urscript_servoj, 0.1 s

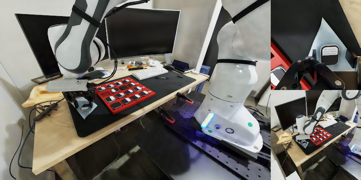R joints 37 31 1 -116 -2 148 78, 468 371 24, 0 1 -100, 64 77 1, 66. Camera -3 475 368, 61 -60 -52, -70 -72 1
servoj([0.6469, 0.5454, 0.0176, -2.0315, -0.0303, 2.5758, 1.3597])
rq_move(65)

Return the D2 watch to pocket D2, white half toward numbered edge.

servoj([0.6367, 0.5611, 0.0198, -2.0216, -0.0506, 2.5733, 1.3094])
rq_move(64)
